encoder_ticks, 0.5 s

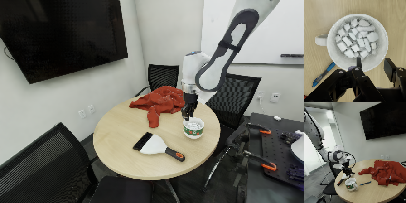R joints 3 15 -2 -142 -3 158 12, 483 9 140, 2 -2 -100, 18 98 -2, 40. Camera 295 570 570, 54 -69 -47, -82 -56 -11
2084,2223,2024,436,2016,3850,2189,40

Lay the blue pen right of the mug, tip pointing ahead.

2015,2363,1949,639,2123,3771,2396,40
